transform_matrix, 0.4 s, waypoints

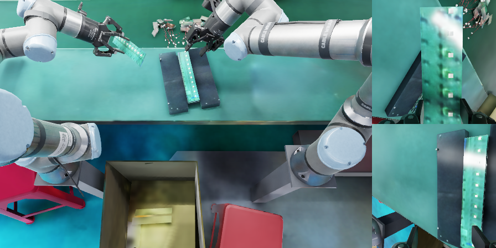R 387 -37 198, -15 58 -80, 16 -79 -60, 68. L 390 221 228, 18 -68 -71, 64 -46 61, 47. Camera -240 -29 909, 42 2 -91, 1 -100 -2
right matrix: 0.976 0.161 -0.149 0.387 0.218 -0.786 0.579 -0.037 -0.024 -0.597 -0.802 0.198; gripper: 0.068
left matrix: 0.746 0.641 0.178 0.390 0.563 -0.465 -0.684 0.221 -0.355 0.610 -0.708 0.228; gripper: 0.047

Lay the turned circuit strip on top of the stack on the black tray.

right matrix: 0.971 0.094 -0.219 0.373 0.238 -0.430 0.871 -0.060 -0.012 -0.898 -0.440 0.266
left matrix: 0.918 0.323 0.228 0.351 0.314 -0.245 -0.917 0.102 -0.240 0.914 -0.326 0.273; gripper: 0.008
